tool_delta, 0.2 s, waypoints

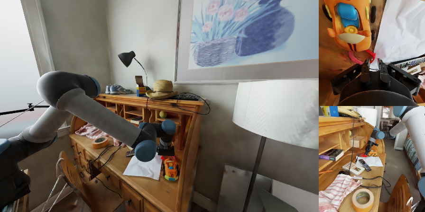R 27 457 549, -9 91 41, -100 -8 -2, 28. Camera 509, 0 21 98, 100 0 0

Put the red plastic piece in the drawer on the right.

R499498525499501501500
